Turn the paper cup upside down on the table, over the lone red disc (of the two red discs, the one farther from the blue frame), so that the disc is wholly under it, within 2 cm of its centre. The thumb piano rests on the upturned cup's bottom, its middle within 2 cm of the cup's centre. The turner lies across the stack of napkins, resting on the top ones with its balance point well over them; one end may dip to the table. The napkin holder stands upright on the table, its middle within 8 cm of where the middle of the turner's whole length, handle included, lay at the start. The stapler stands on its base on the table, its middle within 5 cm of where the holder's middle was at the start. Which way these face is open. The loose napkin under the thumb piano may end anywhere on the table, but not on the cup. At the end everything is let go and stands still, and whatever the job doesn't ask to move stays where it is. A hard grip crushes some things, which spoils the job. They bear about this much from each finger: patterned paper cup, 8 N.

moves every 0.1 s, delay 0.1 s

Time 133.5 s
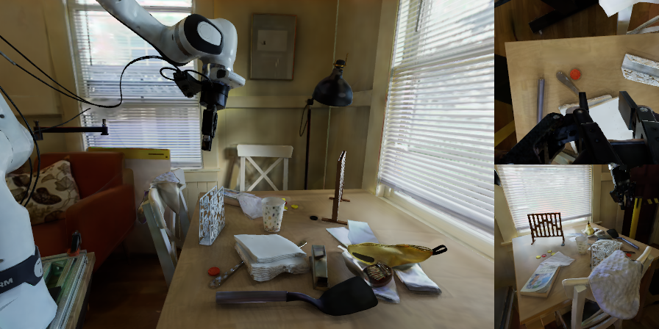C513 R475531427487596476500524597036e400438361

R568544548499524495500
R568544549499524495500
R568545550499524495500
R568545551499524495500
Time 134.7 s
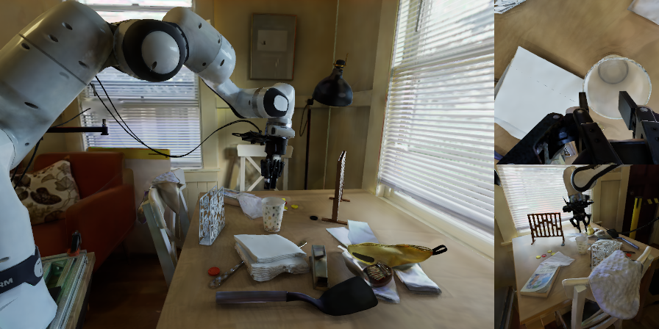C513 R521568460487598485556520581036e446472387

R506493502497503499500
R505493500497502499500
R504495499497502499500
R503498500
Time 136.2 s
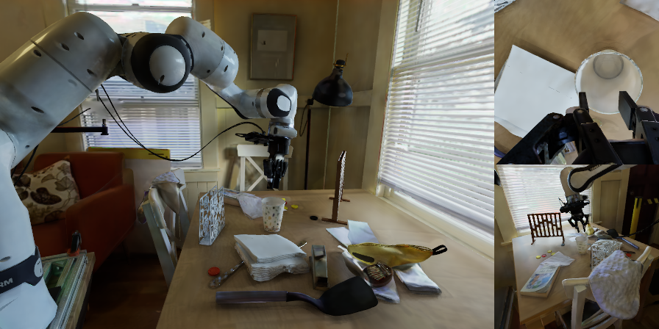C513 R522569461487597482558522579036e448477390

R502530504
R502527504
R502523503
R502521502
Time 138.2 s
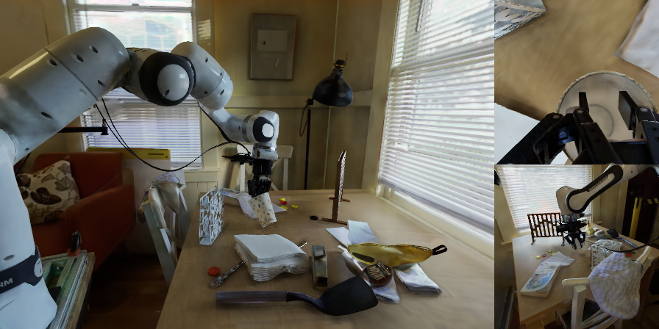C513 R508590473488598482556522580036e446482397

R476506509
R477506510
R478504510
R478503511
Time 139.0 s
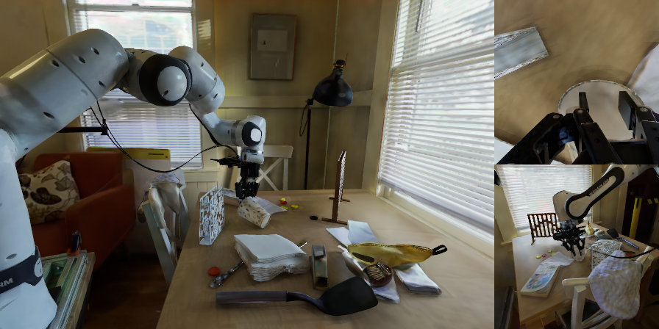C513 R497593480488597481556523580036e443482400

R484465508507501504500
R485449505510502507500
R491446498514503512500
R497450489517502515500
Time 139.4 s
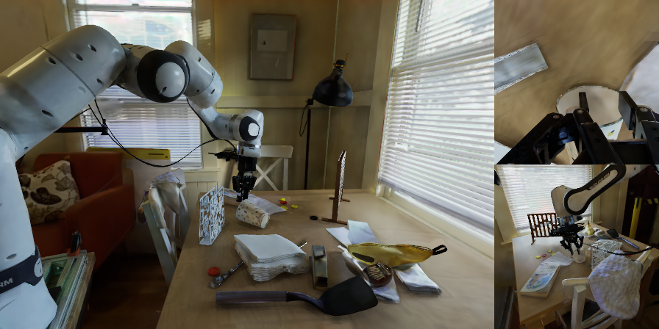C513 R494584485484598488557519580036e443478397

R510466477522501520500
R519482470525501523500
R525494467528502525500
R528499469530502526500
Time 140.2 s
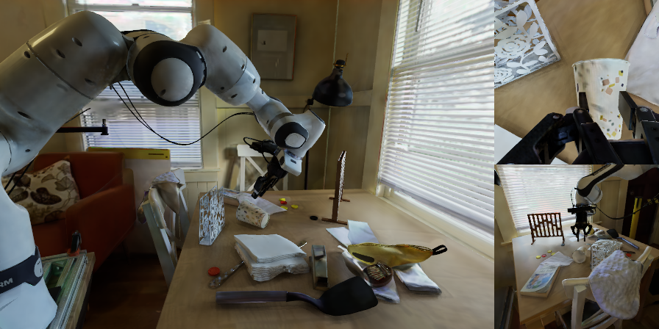C513 R509578468447580529557508582036e458481376

R502511513518501511500
R499503515512501507500
R499494513508500504500
R500489511507500502500
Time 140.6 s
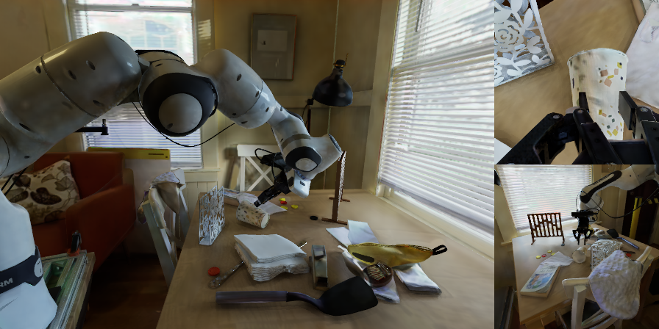C513 R510584468439568540557504582036e464491373

R501489508506500501500
R501491506505501501500
R500494503504501501500
R500497501
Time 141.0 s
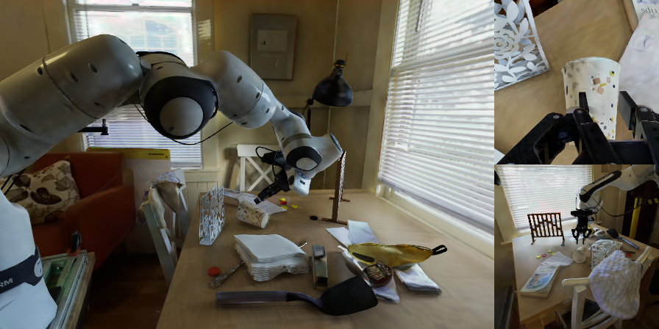C513 R511581470438566542558501582036e464492373

hold
hold
hold
R498501499
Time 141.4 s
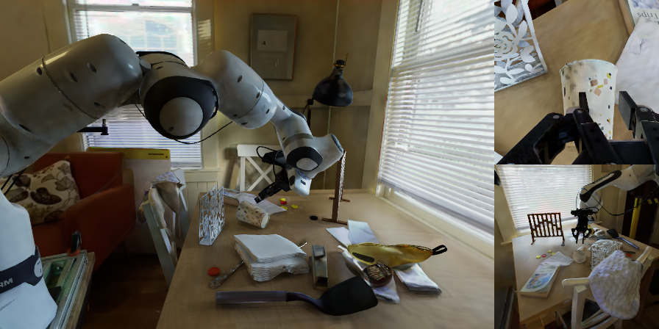C513 R511581470438566544558500582036e464492373

R498501499
R498501499
hold
hold
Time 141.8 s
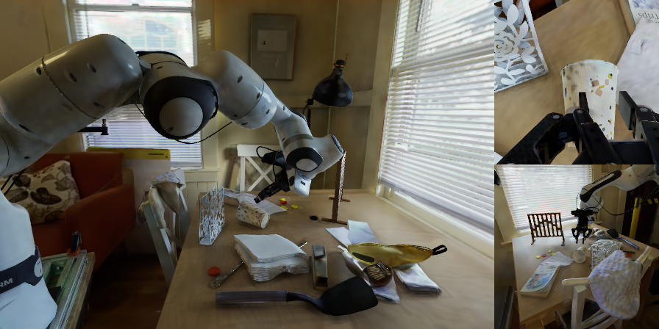C513 R511581470438565544558500582036e464492372

hold
hold
hold
R499503501500500499533
R498505501500501499533
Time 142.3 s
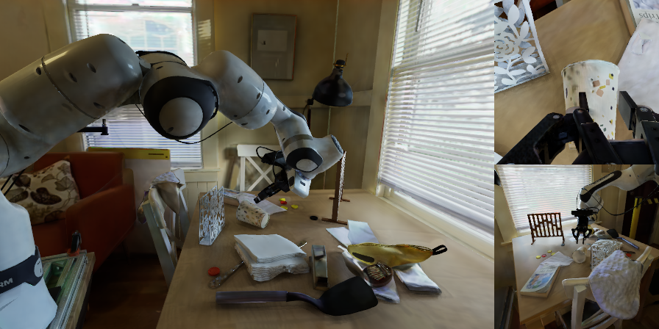C513 R510581470438565544558500582039e464492372

R499505501500501499530
R498507501500501499521
R498507501500502499512
R499507502
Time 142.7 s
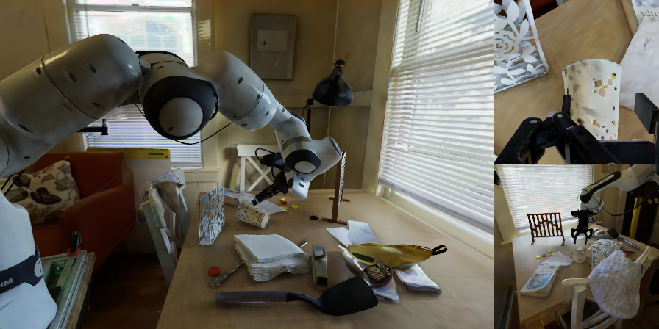C513 R509583470438565544558500581069e464492372

R498508502
R498508502
R498507502500502499500
R499508502
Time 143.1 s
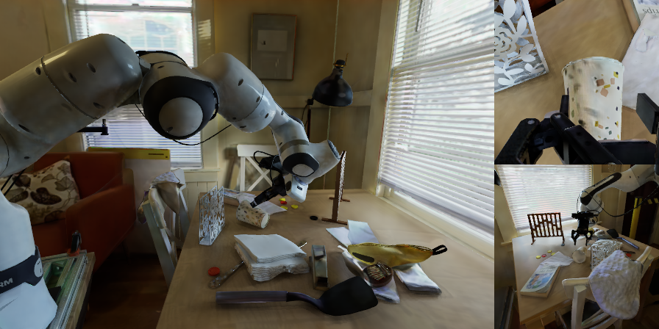C513 R508585471438565544559500581069e464492372

R499509501
R499508501
R499509501499502499500
R500509502
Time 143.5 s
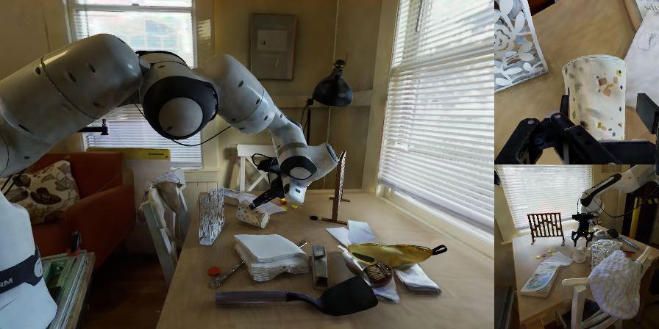C513 R507588471439565545559500580069e464492372

R500509502
R500510502
R501511502
R501511502
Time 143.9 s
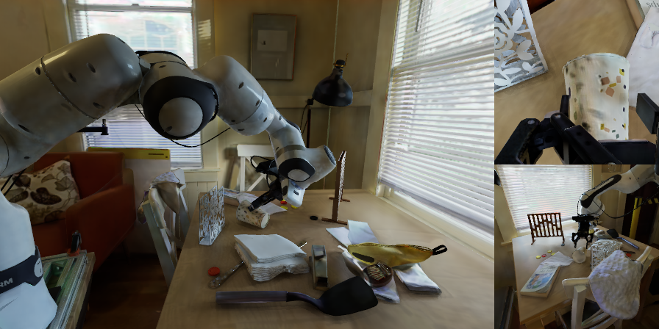C513 R507589471439565545560501580069e464492372

R502512503
R502512503
R502512503
R502512503
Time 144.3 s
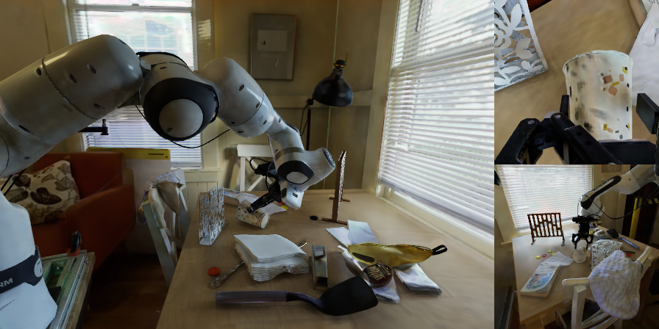C513 R506591471439565545560501580069e464493372

R502512504
R503512504
R503512504
R503511504
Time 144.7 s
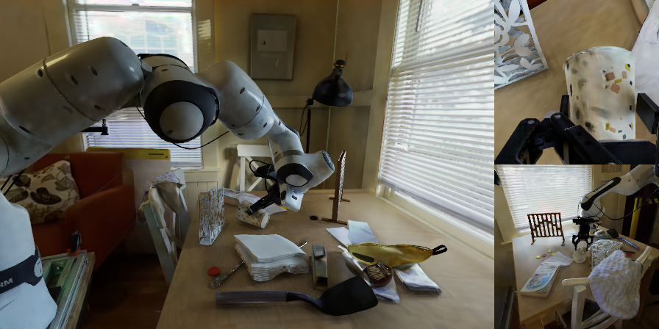C513 R506593471439565546560501580069e465494372

R502512504
R502513504
R501515504
R501516504
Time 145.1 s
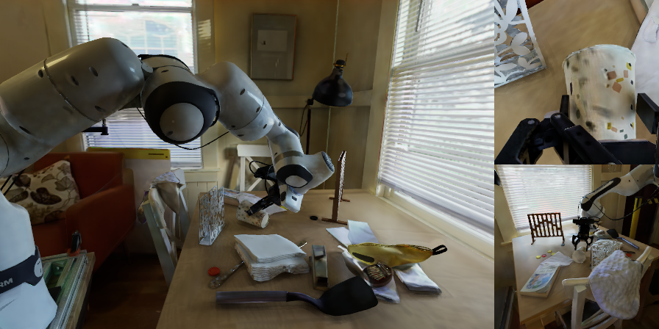C513 R506593471439565546561500580069e465494372

R501516504
R501516504
R502514504
R503513504
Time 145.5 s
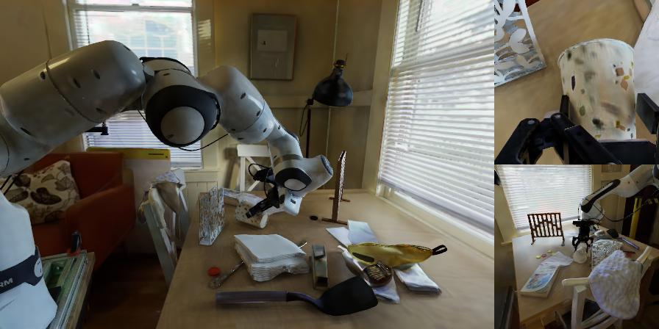C513 R505596472439564546561501580069e465495372

R503513504
R503515504
R503517504
R502518505
R502520505
R500500500500500500500
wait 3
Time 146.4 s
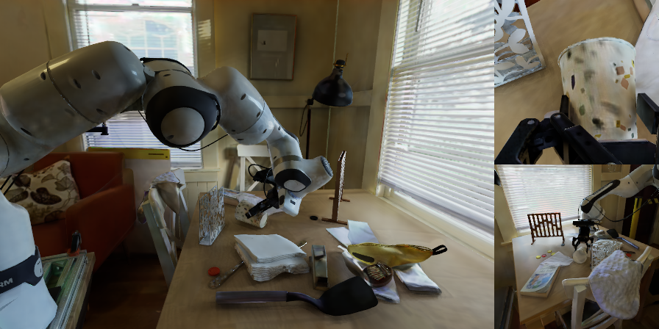C513 R505596472438564547561501579069e465496372

hold
hold
hold
hold
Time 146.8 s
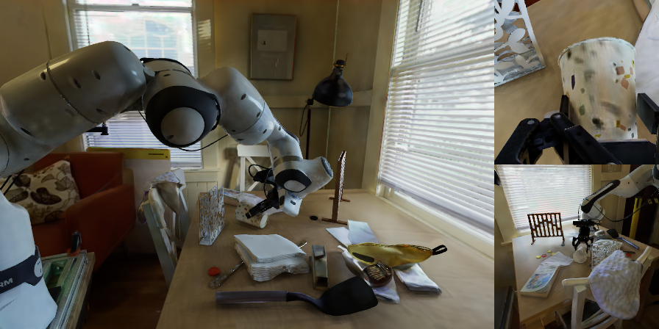C513 R505596472439563547561501579069e465496372

hold
hold
hold
hold
hold
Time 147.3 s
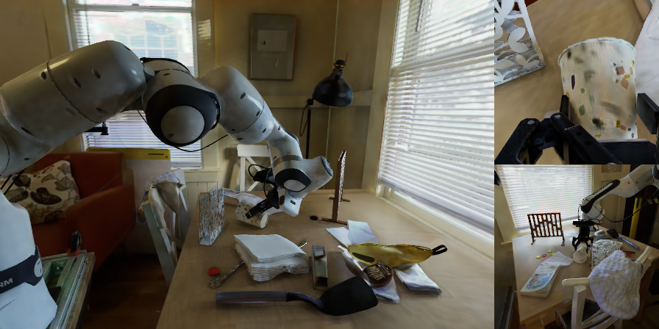C513 R505596472439564546561501579069e465495373

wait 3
R500492499
R500484499501499500500
R500462498505494495500
R499442497509489491500
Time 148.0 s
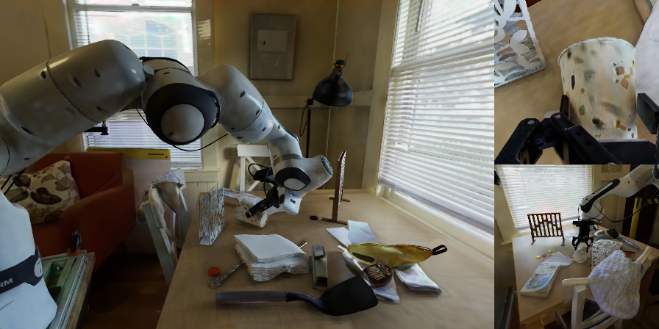C513 R505595472439564546560500580069e464494373

R495424489513485487500
R491413481516482485500
R486418470518480483500
R483427462519478482500
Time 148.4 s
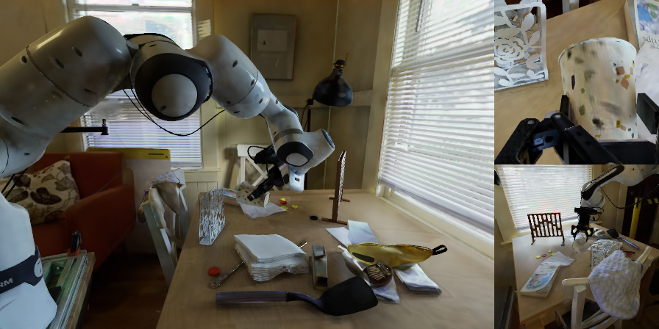C513 R505574471440566545546482587069e461482369

R480443459519477481500
R479455459519477480500
R478466461519477480500
R479472462520477480500
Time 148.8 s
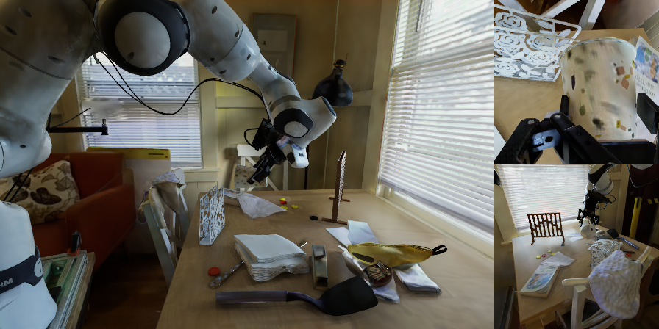C513 R502554459442568545515455588069e452466359

R480478463520477479500
R481482463520477479500
R483486464520477478500
R484488465520477478500
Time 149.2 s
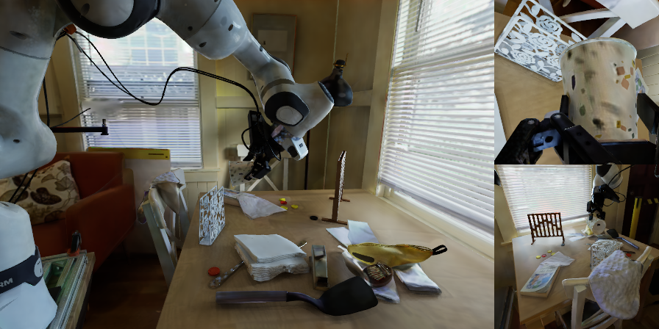C513 R497548448444569546484437576069e445457352

R485491467520477477500
R485494467520478477500
R486496468520478476500
R487498468520479476500
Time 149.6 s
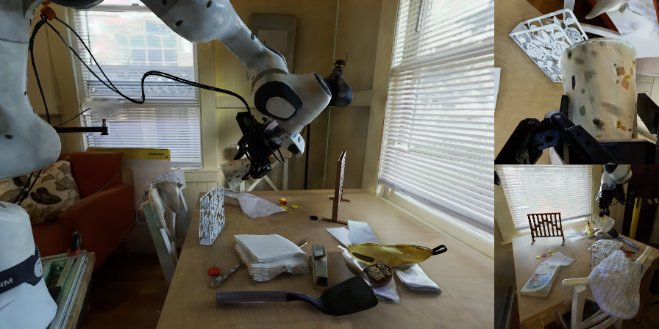C513 R493546440445569547458428556069e438451348

R488501469519479476500
R489503470518479476500
R490506471518479476500
R490508472518480477500
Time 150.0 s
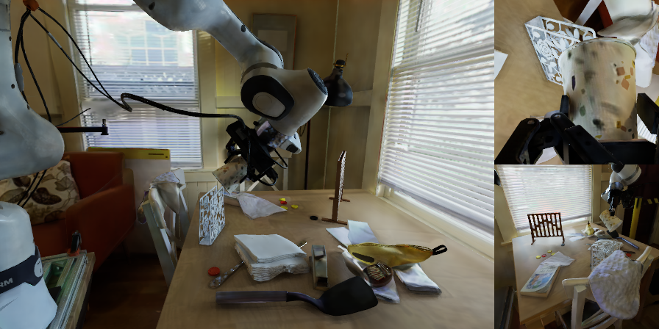C513 R489546430448569550435429528069e430446346

R490511472518480477500
R491513471518480477500
R491517471518480476500
R492520472518479476500
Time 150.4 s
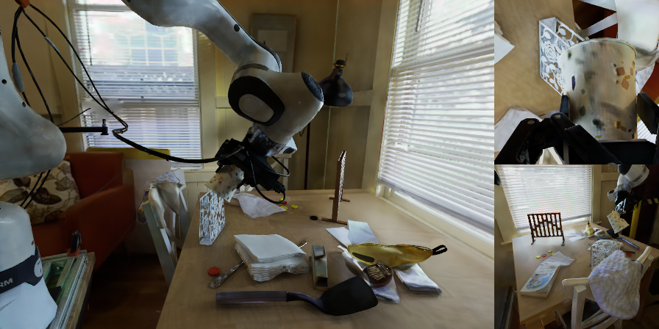C513 R485550419450567554418442495069e424443345

R492525472518479476500
R492530472518478476500
R491538472519478476500
R492546471519477476500
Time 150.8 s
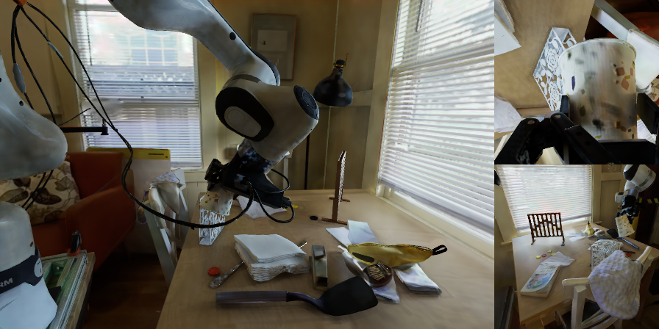C513 R481557411451566556413461471069e422442344

R492558472519477477500
R493567473520477478500
R496563479517480482500
R500555487514484486500
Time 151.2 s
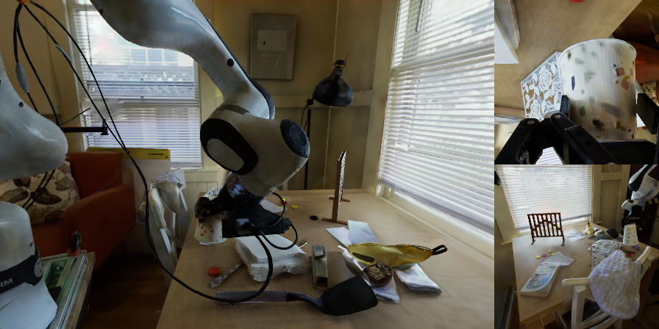C513 R477572401453566558416486448069e426444339

R505536496510489490500
R508519502506493493500
R510508504503495494500
R512502503501496495500
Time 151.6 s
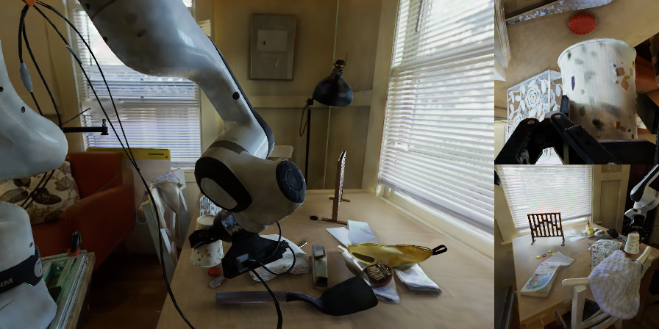C513 R474584398452563561420497440069e433450331

R512501502500497495500
R512501502500497495500
R509500503501498496500
R506500503
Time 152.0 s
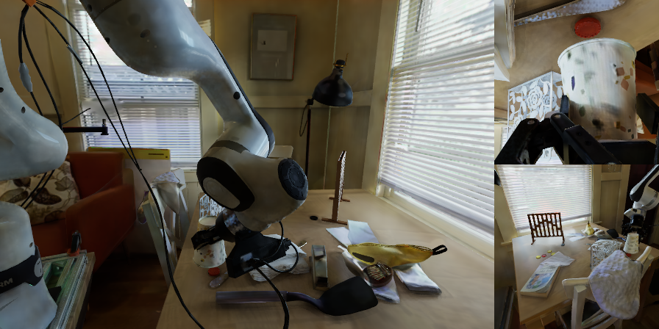C513 R477584398453565559422499438069e434451330

R503501502
hold
hold
hold
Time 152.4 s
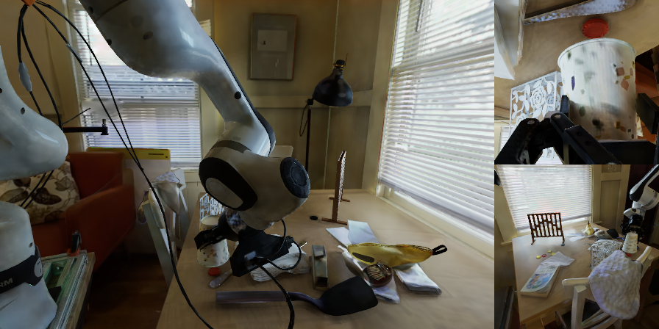C513 R478584399453565560422501438069e434451329

hold
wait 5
R497505502498500500500
R494511504
R492517507497500500500
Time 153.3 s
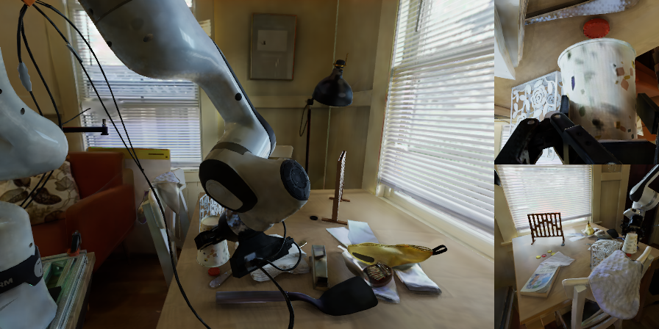C513 R478584399454565560422501438069e435452329

R489521509497500500500
R490520507497500501500
R492519505497501501500
R495516501
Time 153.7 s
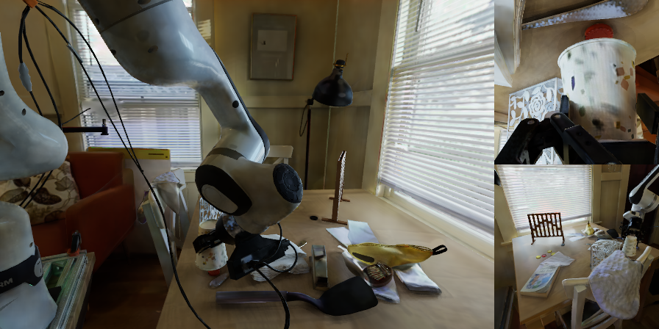C513 R476589402454567559422502438069e437453329

R496515500
R496513499
R496513500
R496511500
